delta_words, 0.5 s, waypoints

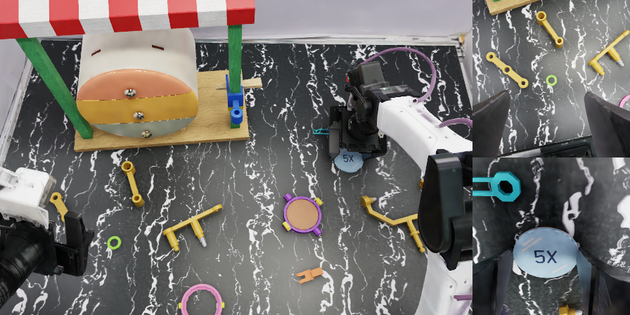R 257 837 428, 0 96 27, 100 1 -3, 67. L -263 615 188, 19 56 81, 97 1 -23, 79. Camera 853, 0 90 44, 100 0 0

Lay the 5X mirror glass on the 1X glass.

R left 60 up 46 near 72 tipnear 1 close 41 L right 0 tipaway 0 close 1
